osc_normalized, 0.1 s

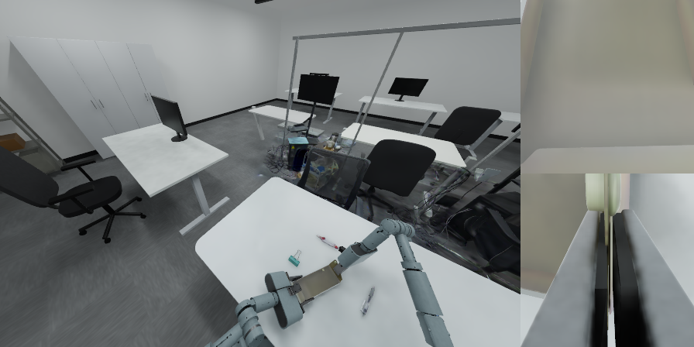R 457 -350 50, -14 35 -93, 33 -87 -37, 1. L 396 -188 26, 30 -78 -55, -94 -35 -1, 75. Base. Camera 212 1 797, 79 0 -62, 0 -100 0

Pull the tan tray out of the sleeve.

[0.009, -0.029, -0.001, 0.000, 0.000, 0.000, 1.00, 0.000, 0.000, 0.000, 0.000, 0.000, 0.000, 0.24, 0.000, 0.000, 0.000]
